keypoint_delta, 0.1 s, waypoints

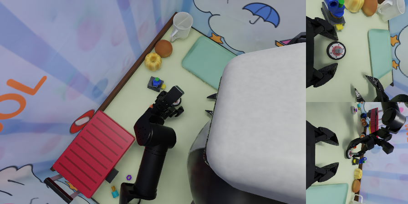R 258 816 161, -94 27 18, 19 0 98, 59. L 109 847 186, 45 79 42, 69 -1 -72, 78. Camera 871, 0 98 21, 100 0 0

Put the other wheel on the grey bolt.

R500500500499500496501499505 L493452496502500499496497506
